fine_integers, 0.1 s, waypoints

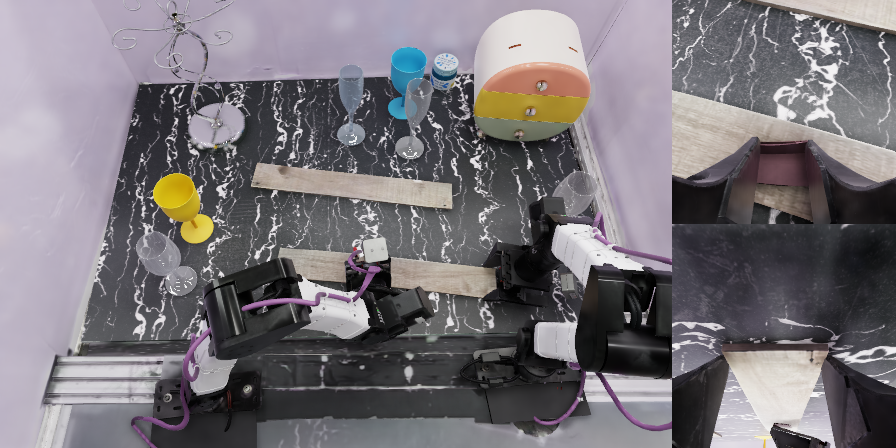R 172 -275 12, 3 15 -99, -98 20 0, 69. L 229 -12 34, 96 9 -27, 9 -100 -1, 36. Camera -174 47 962, 47 -1 -88, -8 -100 -3
17227,-27487,1173,-19054,23411,1512,6869,22917,-1174,3430,-24536,-1061,-18535,3564

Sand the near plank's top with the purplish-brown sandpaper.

17043,-27652,79,-19076,23646,1377,5086,21720,-6656,2940,-25888,-1543,-18185,0
